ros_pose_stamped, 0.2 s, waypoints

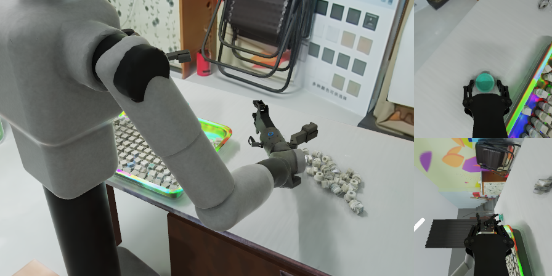R 542 -96 146, 62 79 0, 0 0 -100, 35. L 568 242 33, 42 -39 -82, -69 -72 0, 70. Camera -366 -699 777, 62 55 -56, 66 -75 0
right_pose: {position: {x: 0.5421, y: -0.0958, z: 0.1456}, orientation: {x: -0.670, y: 0.229, z: -0.232, w: 0.667}}
right_gripper: {position: 0.0351}
left_pose: {position: {x: 0.5676, y: 0.2416, z: 0.0329}, orientation: {x: 0.886, y: -0.355, z: 0.279, w: 0.109}}
left_gripper: {position: 0.0697}

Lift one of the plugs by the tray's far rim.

right_pose: {position: {x: 0.5421, y: -0.0958, z: 0.1456}, orientation: {x: -0.670, y: 0.229, z: -0.231, w: 0.668}}
right_gripper: {position: 0.0339}
left_pose: {position: {x: 0.5674, y: 0.2385, z: 0.0698}, orientation: {x: 0.882, y: -0.364, z: 0.279, w: 0.112}}
left_gripper: {position: 0.0660}
